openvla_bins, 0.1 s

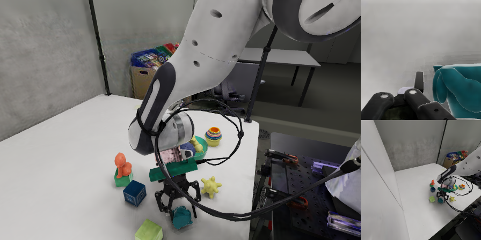R 12 303 564, 25 96 -13, -97 25 -4, 66. Camera 571, 0 -86 -50

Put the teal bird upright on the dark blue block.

128 128 128 128 128 128 74
